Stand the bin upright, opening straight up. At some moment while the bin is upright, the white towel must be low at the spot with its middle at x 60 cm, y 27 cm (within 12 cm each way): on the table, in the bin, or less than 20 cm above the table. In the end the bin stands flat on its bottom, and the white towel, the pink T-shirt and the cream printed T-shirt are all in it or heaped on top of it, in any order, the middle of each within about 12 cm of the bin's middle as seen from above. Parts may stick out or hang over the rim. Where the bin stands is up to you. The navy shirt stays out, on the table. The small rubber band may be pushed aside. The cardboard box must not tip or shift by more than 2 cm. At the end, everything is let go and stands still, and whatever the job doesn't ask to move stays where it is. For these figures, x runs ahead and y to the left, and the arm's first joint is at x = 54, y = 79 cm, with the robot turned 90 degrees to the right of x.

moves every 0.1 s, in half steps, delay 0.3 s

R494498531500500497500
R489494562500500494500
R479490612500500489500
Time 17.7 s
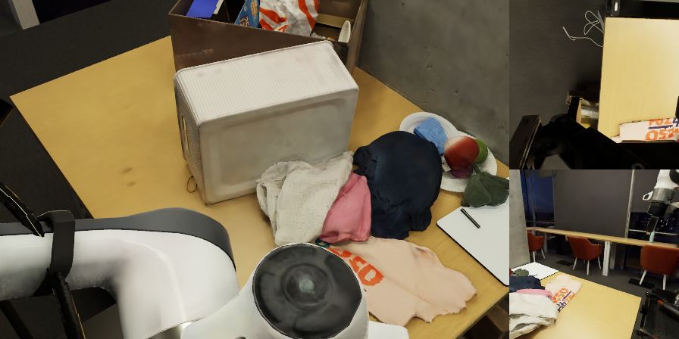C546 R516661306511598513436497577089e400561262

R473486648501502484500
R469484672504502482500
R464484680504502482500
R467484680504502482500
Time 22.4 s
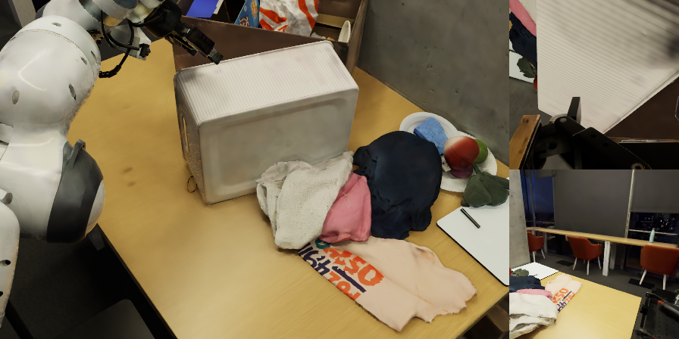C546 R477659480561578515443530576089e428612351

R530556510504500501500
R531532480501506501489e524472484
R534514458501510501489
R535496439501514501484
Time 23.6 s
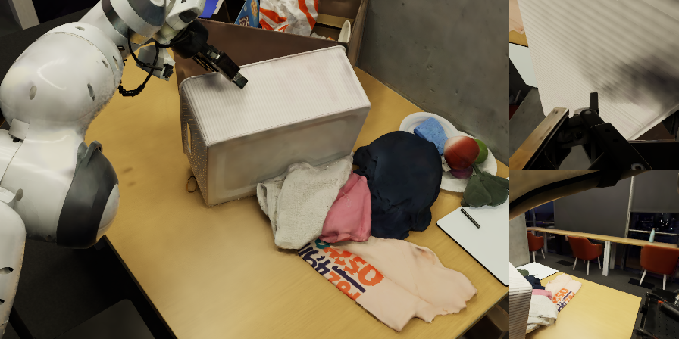C546 R491666469564577504452536580053e433608348

R514496426475516486492
R514496435472512486486
R514498446473510487493
R511500463480506491495
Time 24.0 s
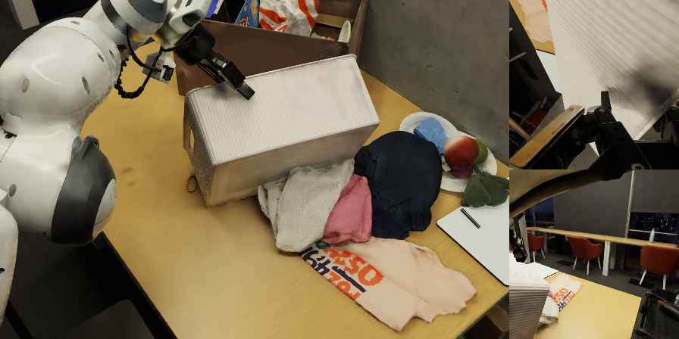C546 R496665458567573490462546580034e433606347

R511502475483506491493
R511504480484504493493
R511504483486504494495
R511504483486504494500
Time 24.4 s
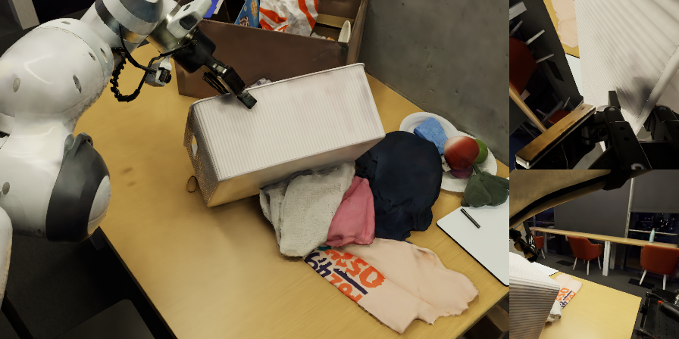C546 R497664450571567477469558575023e431607348

R509504489490504496500
R509504489486502494495
R509506489483502494495
R507506493486502494500
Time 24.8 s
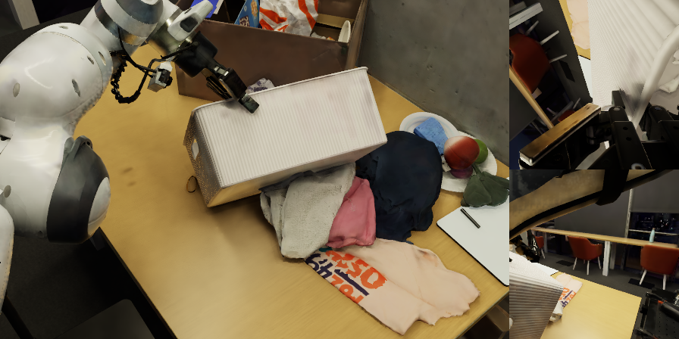C546 R499664447572563471472564571017e430610349

R506506497492502497488
R504506501496500499488
R503506503499500501491
R503506508501500501495
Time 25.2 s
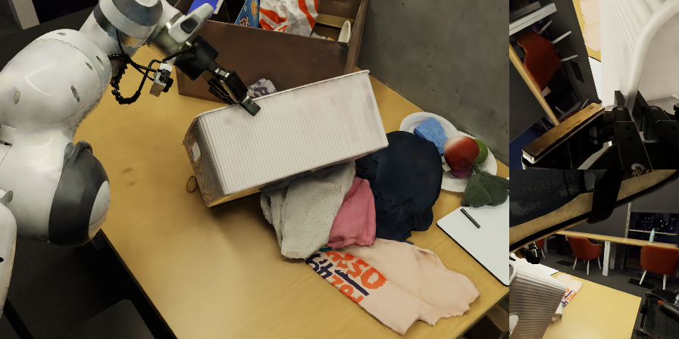C546 R500664445573559466475570567011e429614351

R503500508501500501495
R504500507501500501495
R503500506e499502501
Re499498499
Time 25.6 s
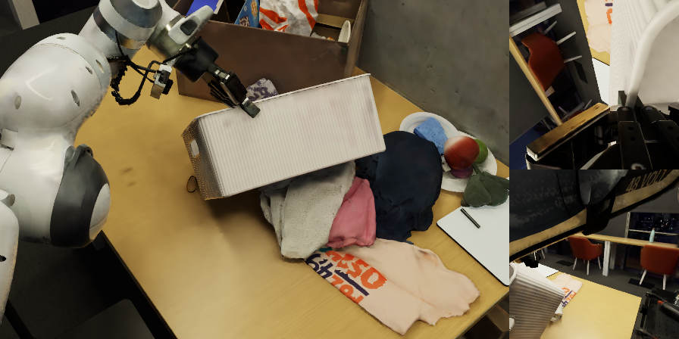C546 R500665444574558464476571566005e429616352

Re499494499
Re500490497
Re501488496
Re503486494
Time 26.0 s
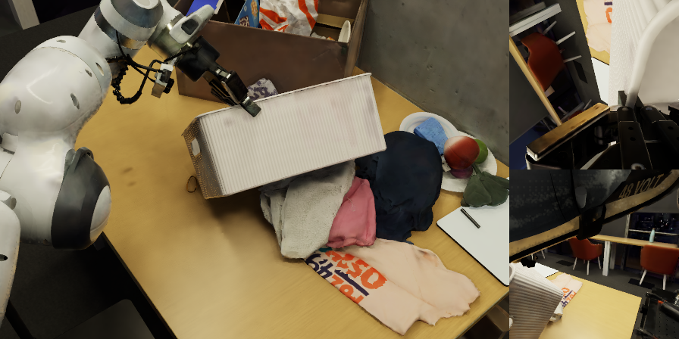C546 R500665445574558464476571566005e428618353

Re503486494
Re503486494
R482486490503498500495e500440480
R463472477504498501495e497402463
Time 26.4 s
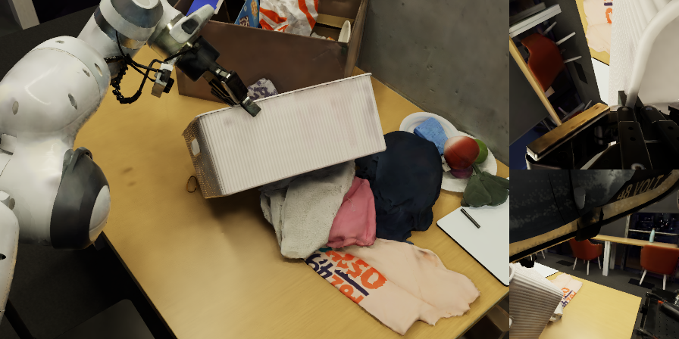C546 R500665445573558464476571566005e428618353

R438466463513494504495
R417462448518494507495
R404476438527490510495
R400490428534486511495
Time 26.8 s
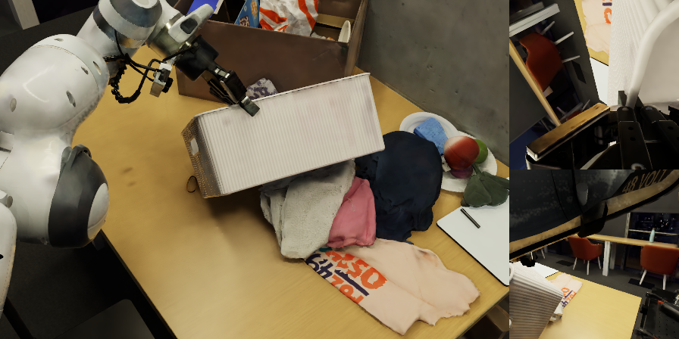C546 R499665445573559466475570567005e428615351

R401514421540484514495
R400540405538484516495
R404570395535484516495
R405590391534486517495
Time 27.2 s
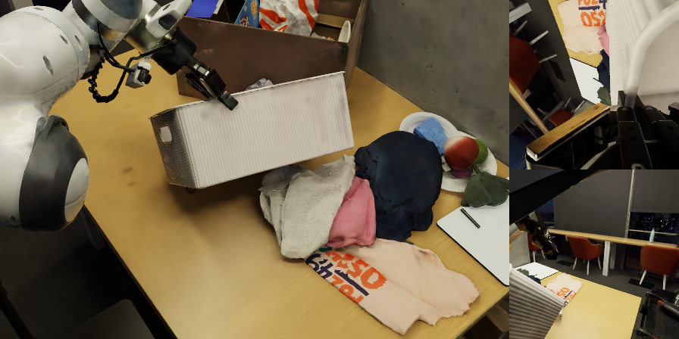C546 R488661447570568480466557575005e428597343

R414592405535488518495
R424574426538490518495
R435556446541492518495
R438552460540490517495
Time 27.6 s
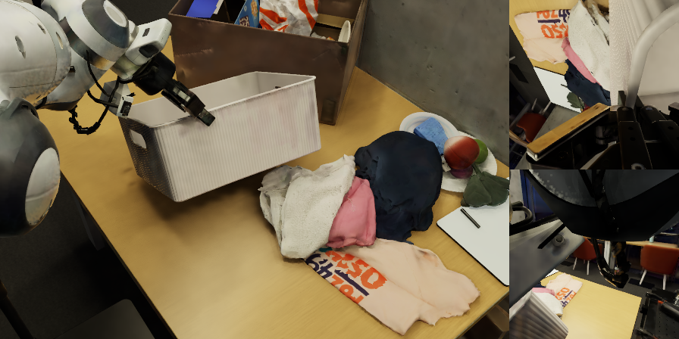C546 R476671442564577500454538580005e428581329

R441554469540490517495
R442556473540492517495
R448556476537494517495
R455554477535496516495
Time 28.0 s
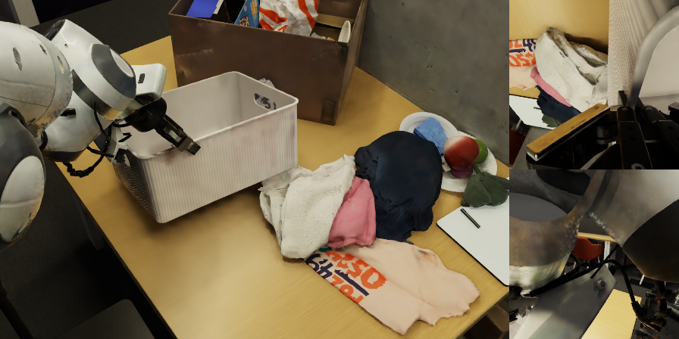C546 R469684438554583517447518583005e429575322

R465546482528498514495
R470542487524500513495
R473532493518502510495
R473524496513502507495
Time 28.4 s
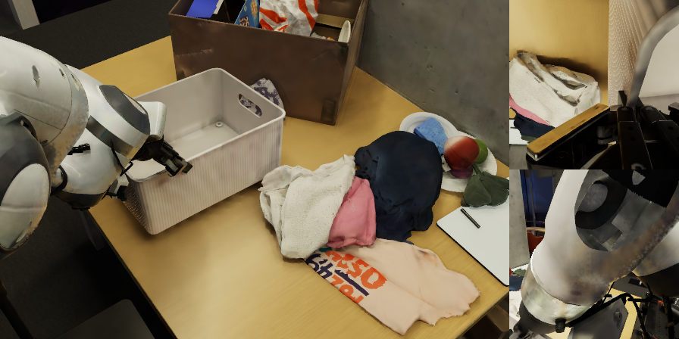C546 R465695436547583531443501582005e431575321

R472522497510500504495
R472522497507500504495
R473518499507500504495
R473512499504500504495
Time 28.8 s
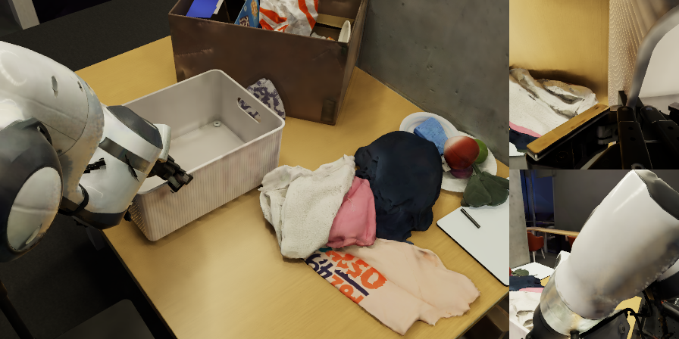C546 R465701435544582536443495582005e432577323

R475508500
R473504501
R475504500
R475504500
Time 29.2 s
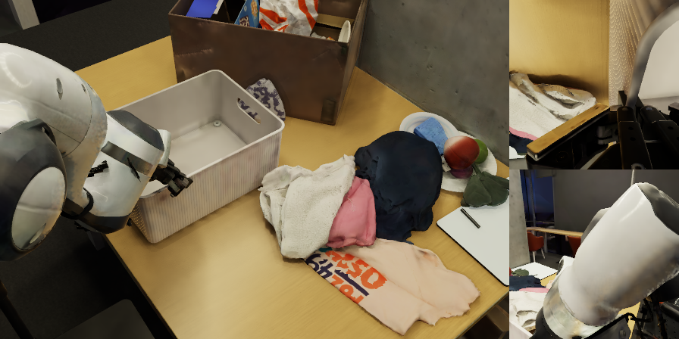C546 R464703435544582537444494582005e433578324

R475504500
R480502500
R486498497
R492496497
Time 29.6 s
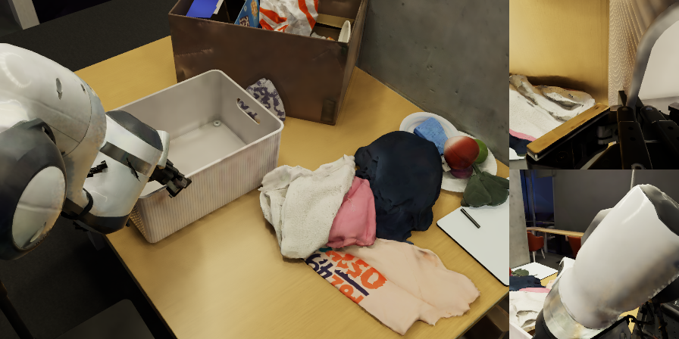C546 R463703435544582537444493582005e433578324

R497494494
R499494496
R500494494
R500494494
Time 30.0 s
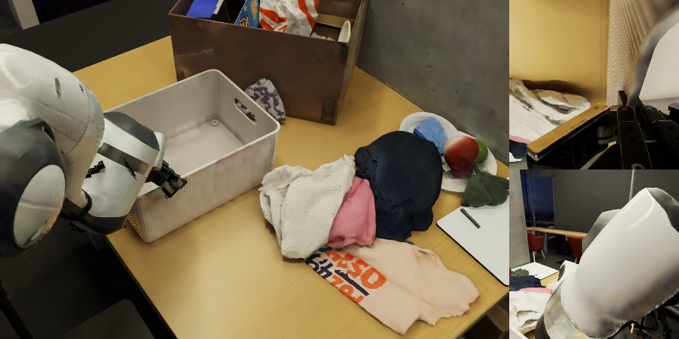C546 R461704435543582538443492582005e432578324

R500494494
R500494494
R501494496
R501494496
R503496497
R504496499
R504496501
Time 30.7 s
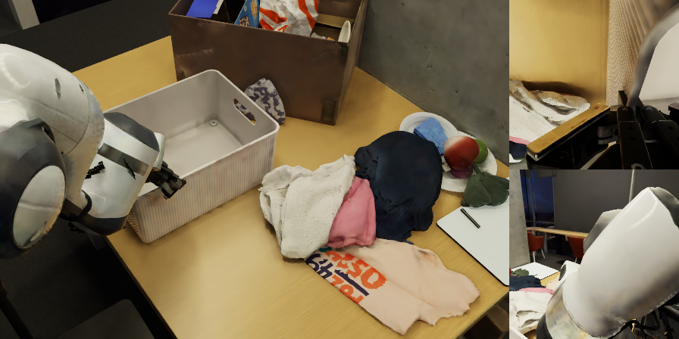C546 R461704435543582538443491582005e432578324

R504496501501500499540
R504496501501500499540
R504498501501500499538
R503510497499498499529
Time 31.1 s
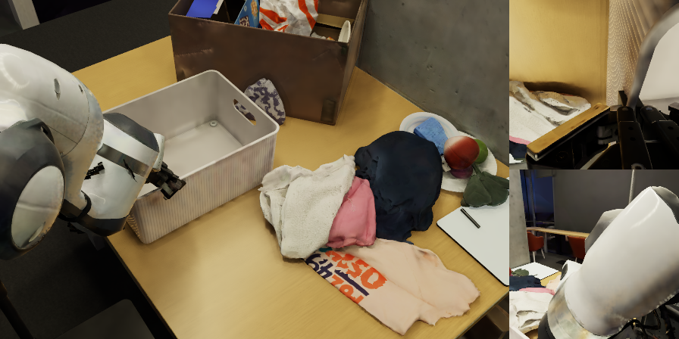C546 R461704434542582538443491582006e432577323

R500524492494498500520
R500528492494498500511
R500524494
R501518499
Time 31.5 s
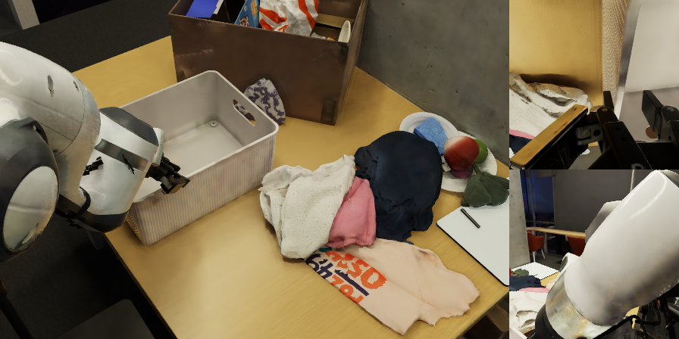C546 R461700436543581540444489582039e432576322

R503512503
R503506506
R503500508
R501496510
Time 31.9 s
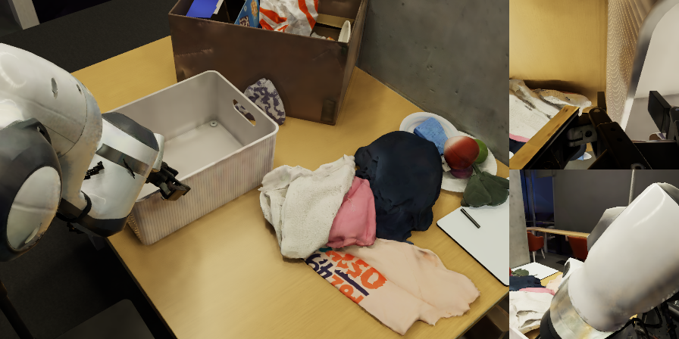C546 R461703434543582539444491582045e432577323

R501496510
R501498507
R500500506
hold
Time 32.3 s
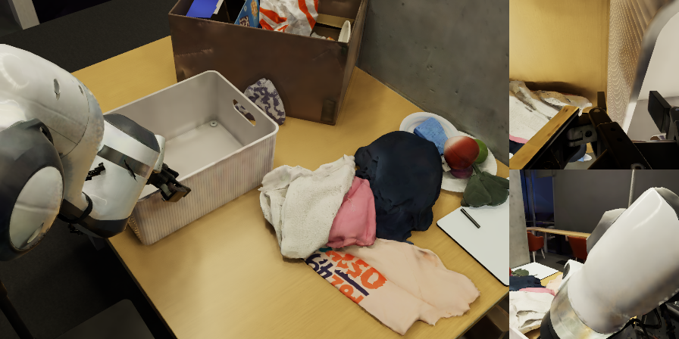C546 R461704434543582539443491582045e432577323

hold
hold
hold
hold
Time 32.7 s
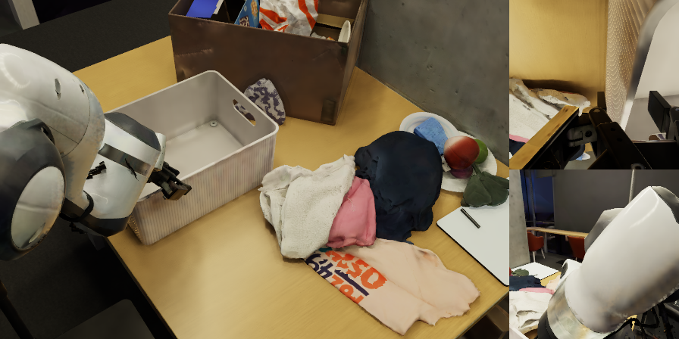C546 R461703435543582539443491582045e432577323

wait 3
R499470496
R497440494
R520420480501502504500
R542406466500502508500
R581426442500502514500
R608452421501502521500
R625478413501502524500
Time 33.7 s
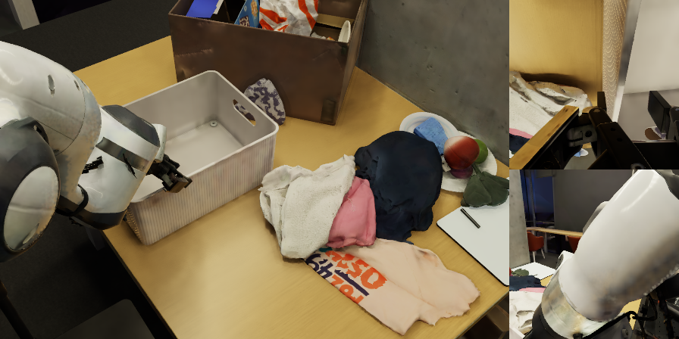C546 R463698436542582539443491581045e432576321

R626492414503502525500
R619506427503500525500
R612514442504500527500
R608532461504500527500
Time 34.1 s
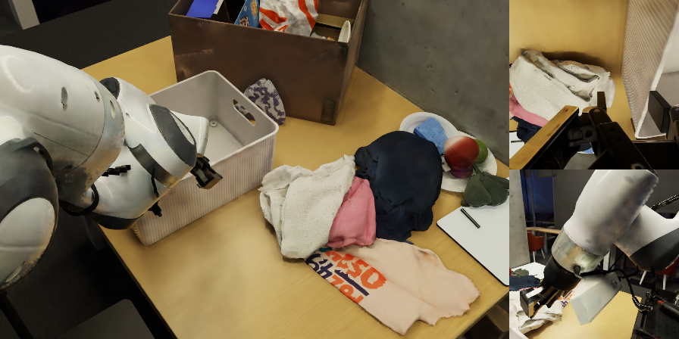C546 R481690429536585539445485582045e437572313

R610548478507498530500
R617558493507498530500
R626564504508500531500
R620562510507502530500
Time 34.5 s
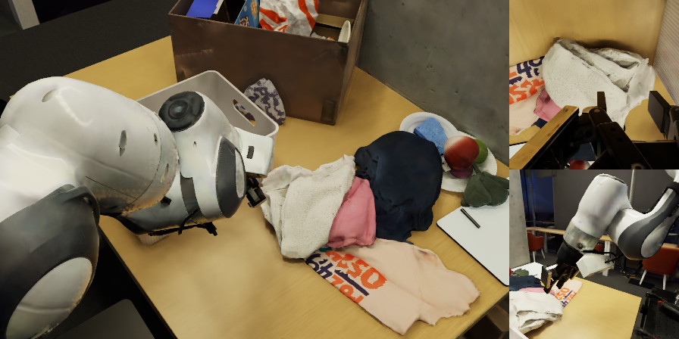C546 R501692419527588539448479583045e447574307

R610558514507502530500
R585544520506500525500
R566532521506500523500
R537514520506500517500
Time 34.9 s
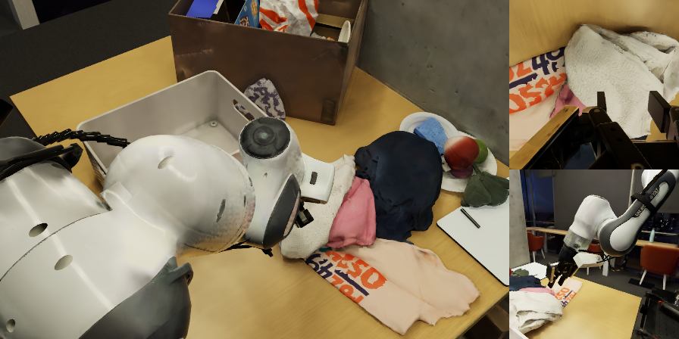C546 R520701416516590540451472583045e464584304

R516502518504500513500e518524501
R500494514501500510500e506508503
R493490510499500507500
R490488507
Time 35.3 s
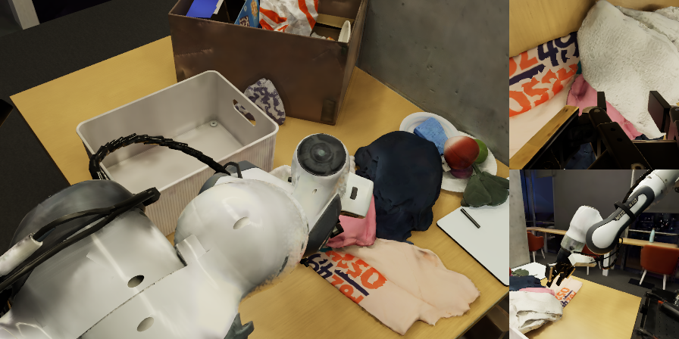C546 R531707417509590543454466582045e474594302

R492490506
R493490501
R497492497
R499496496
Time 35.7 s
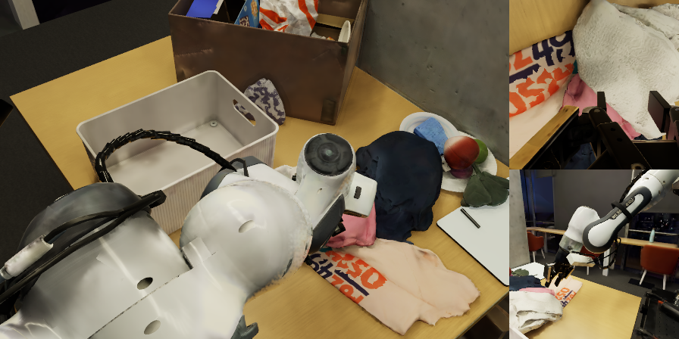C546 R531707418507590543455464582045e475595302

R500498494
R500498494
R500498494
R500496494
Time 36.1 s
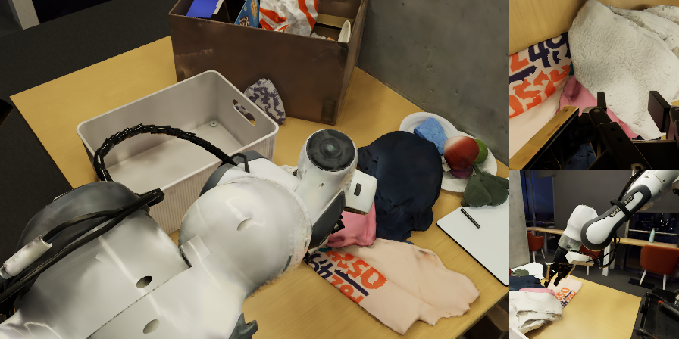C546 R530707419506590543455464582045e475595302

R500498494
R500498494
R500500494
R499500496
R499502496
R499502496
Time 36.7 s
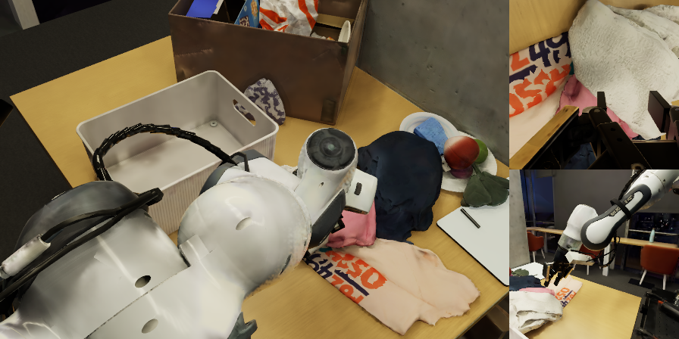C546 R530706419506590543455464582045e475595302

R497502497
R507524493
R517546492
R528572489501502499500
R534592494
R530596507507502499500
R525594520507500499500
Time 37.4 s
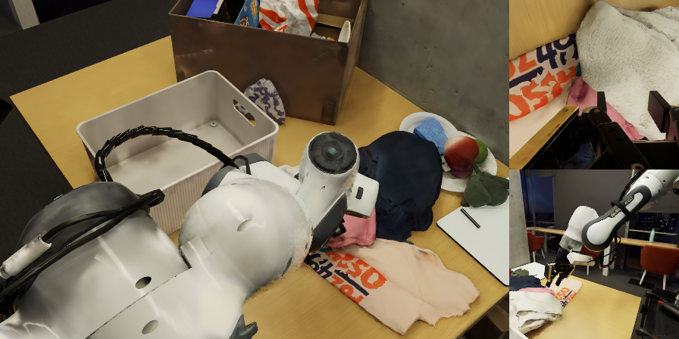C546 R531709416506591541456465583045e475596302

R521576530507500496500
R518560535507500496500
R518546535507500493500
R517540534507500493500
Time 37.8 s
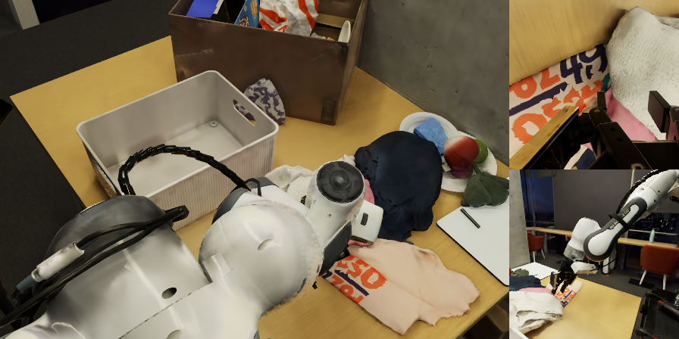C546 R534722411504592540458465584045e479601303

R518530530507500493460
R517524528506500494460
R516520524506498494460
R514522520504500496468
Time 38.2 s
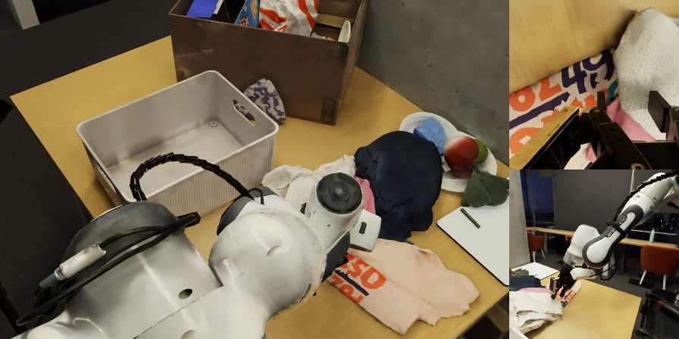C546 R534726413505591541458465584044e480605305

R514526517504500496477
R513526516504500496487
R511524517503500497490
R508520514503502500491
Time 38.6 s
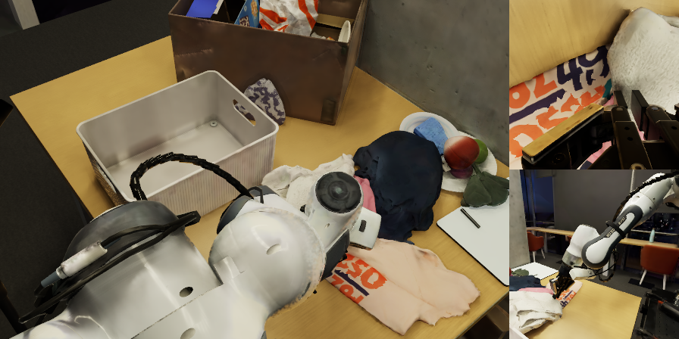C546 R534725414505591541457465583012e480605305

R504516510501502501491
R501514507
R500512506
R497512506
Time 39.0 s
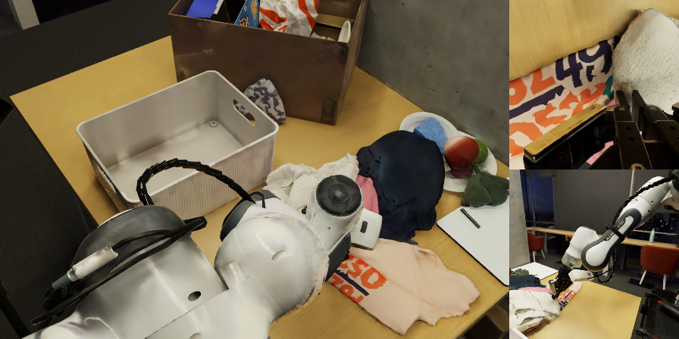C546 R536727415507590543456464582010e481607306

R497512506
R499512504
R499510504
R497510506
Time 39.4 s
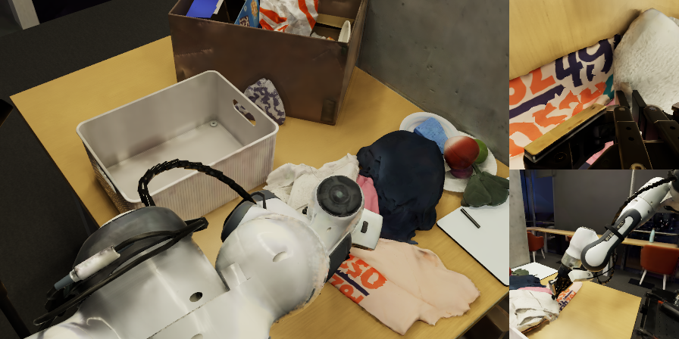C546 R536727415507590543456464582010e481608306

R497510506
R499510504
R499510504
R499510504
R499510504
R499510504
R499510504
R499510504
R499510504
R499510504
R489496497492496500491
R482480490482490499491
R473464482472486497491
R465448473465482496491
R459436465460480497491
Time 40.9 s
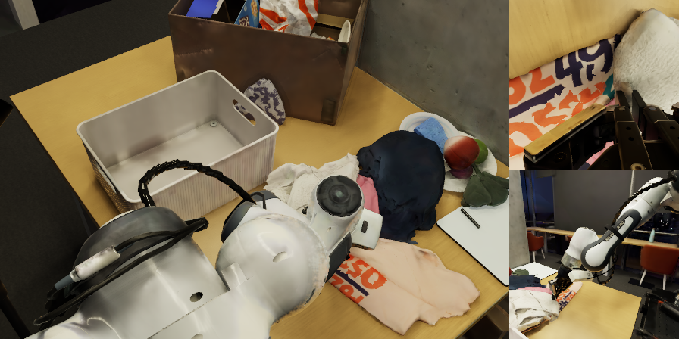C546 R536727415507590542455465582010e481608306

R459426459459478496491
R460416449458478494491
R461410441458478494491
R453408425459480499491
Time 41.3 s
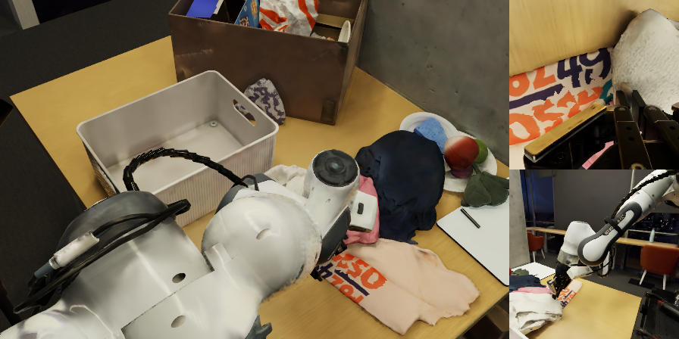C546 R532723414504595530447476582009e478603308

R446406412462482501491
R437406391466488508491
R427408375470494513491
R417408363473498518491
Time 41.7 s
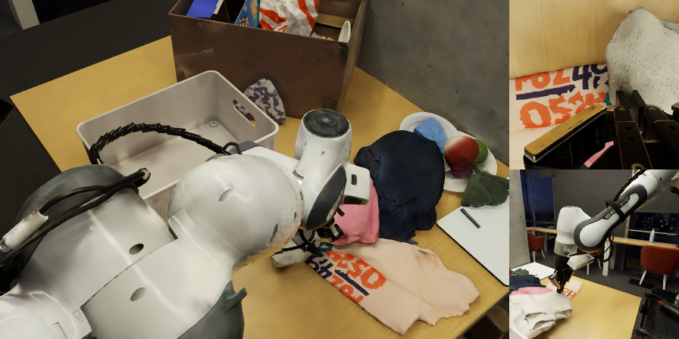C546 R528714408503599513439492579009e472595308

R413408356475498520491
R410408353476500518491e403398445
R408408354476500518491e394404450
R408412363477500517491
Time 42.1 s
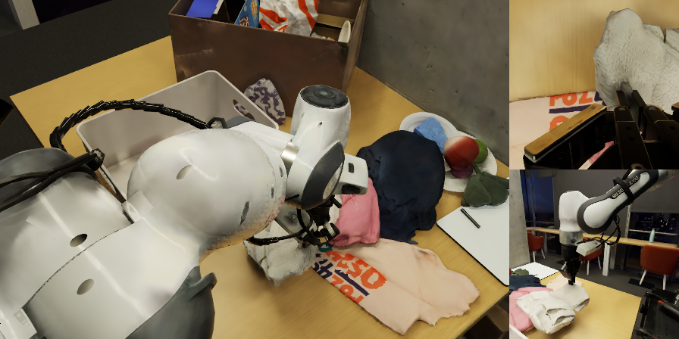C546 R522703395498600499437499578009e465586304

R411416368479500516491
R424428387482500513491
R431440402483500511491
R445458431489500508491
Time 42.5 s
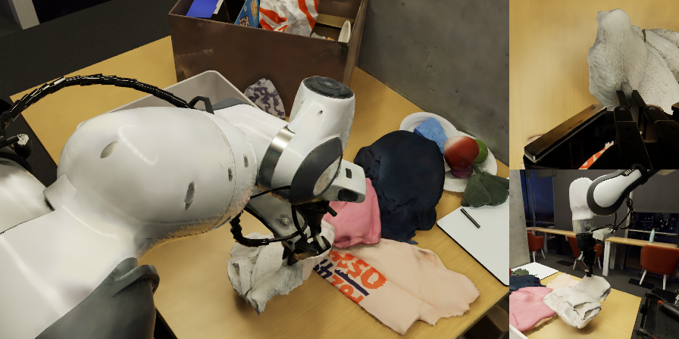C546 R513692378489599489437502578009e456576298

R455474455493500507491
R462482470497500506491
R466486477497500506491
R469486480
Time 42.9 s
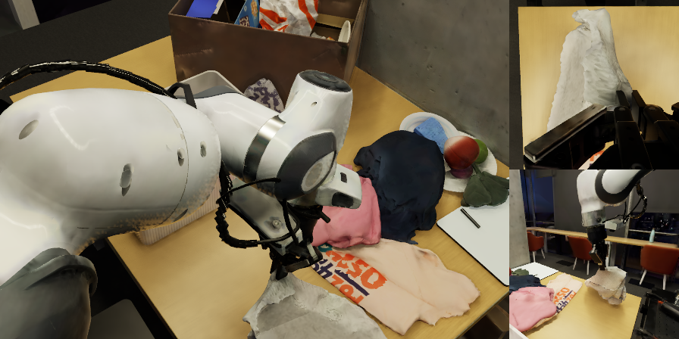C546 R508685368486597482438505578009e449570295

R472486480
R475486483
R482488487
R489492491
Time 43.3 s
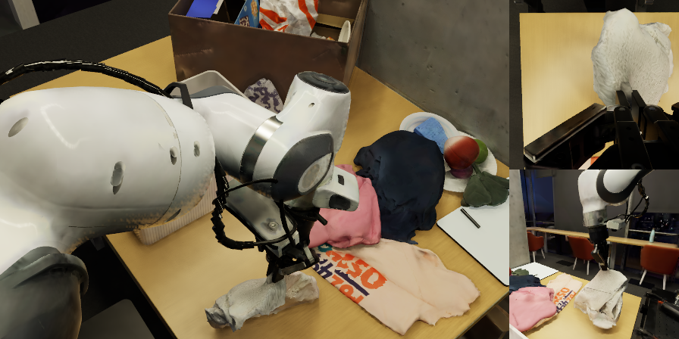C546 R507685366485597481438505578009e447569295

R494496497
hold
R503504503
R504504504
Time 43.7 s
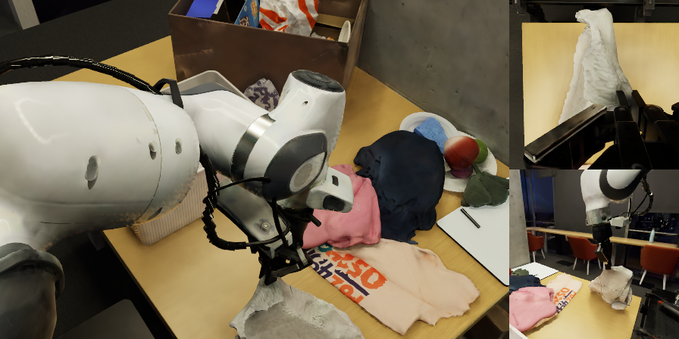C546 R504683364484597481438505578009e444568294

R504504504
R504504504
R503504506
R503504506
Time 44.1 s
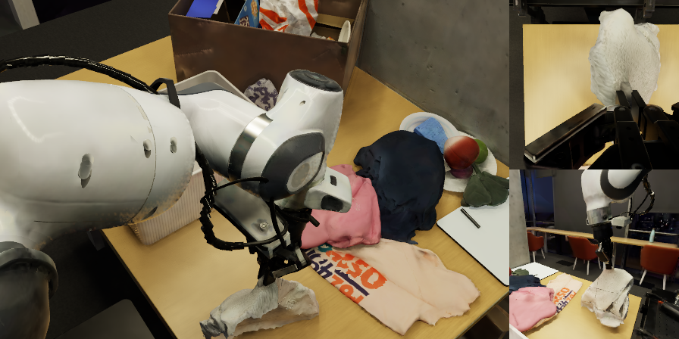C546 R503683364484597480438505578009e444567294

R503504506
R503504506
R503502506
R504500507
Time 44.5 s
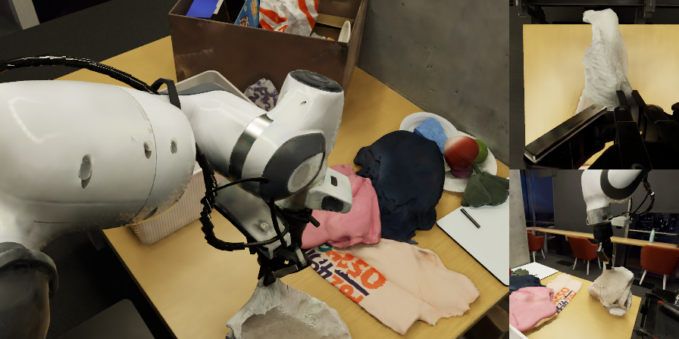C546 R503683364484597480438505578009e444567294

R506498506
R506498506
R504498504
hold
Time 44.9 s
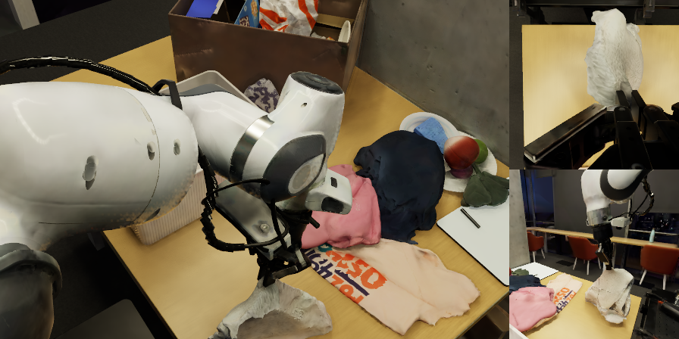C546 R503684364483597480438505578009e444568294

hold
hold
hold
hold
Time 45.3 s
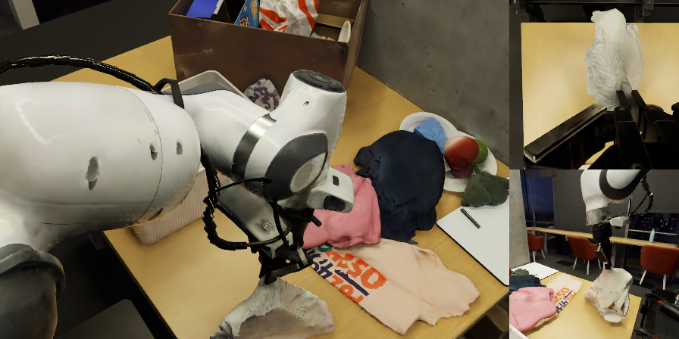C546 R504683364483597481438505578009e445568294

hold
hold
hold
hold
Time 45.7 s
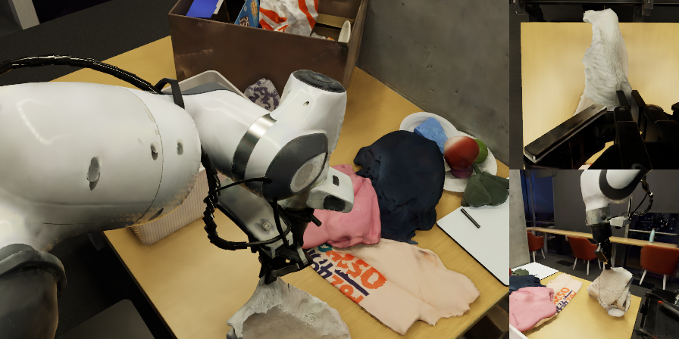C546 R504683364483597481438504578009e445568294

hold
hold
hold
hold
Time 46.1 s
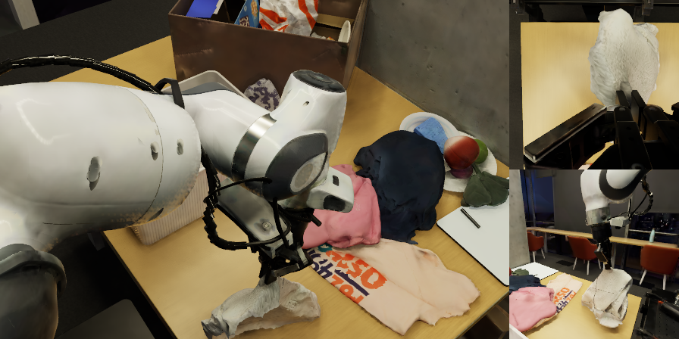C546 R504683364483597481438504578009e445568294

hold
hold
hold
hold
